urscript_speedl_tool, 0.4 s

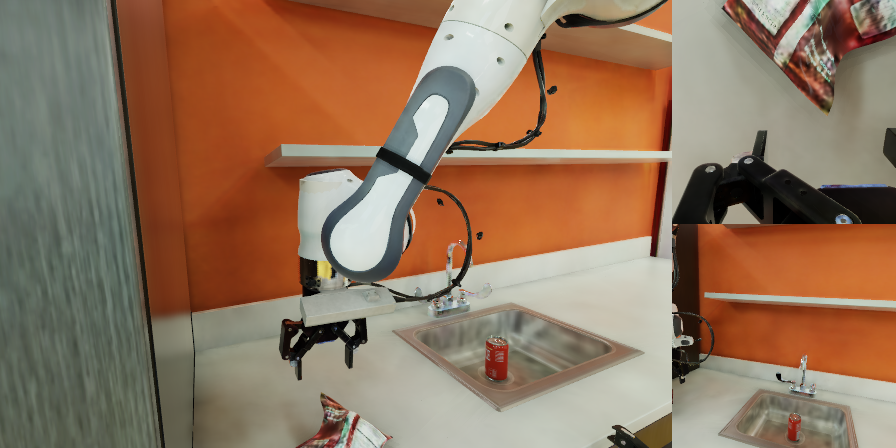R -31 328 527, -5 100 8, -94 -2 -35, 88. Camera 547, 0 13 99, 100 3 0

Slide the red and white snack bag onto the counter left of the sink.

speedl(in_tool([0.005, 0.001, -0.070, 0.00, 0.00, 0.00]), a=5)
rq_move(0)
